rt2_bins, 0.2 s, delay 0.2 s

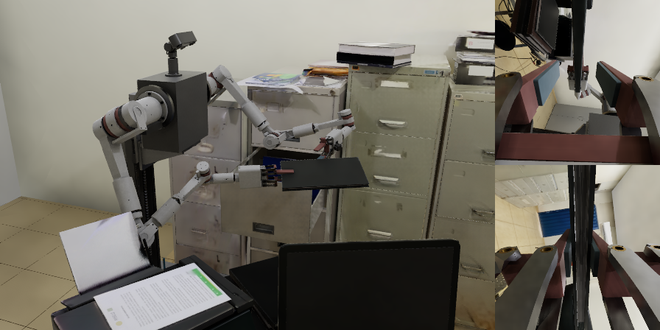R 503 -62 385, 95 32 7, -3 -14 99, 15. L 569 114 412, -26 -95 -14, -4 -14 99, 46. Camera 902 -1615 1007, -32 88 -34, 94 34 0

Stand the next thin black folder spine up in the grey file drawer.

0 128 128 128 128 128 128 255 143 91 124 128 130 131 102
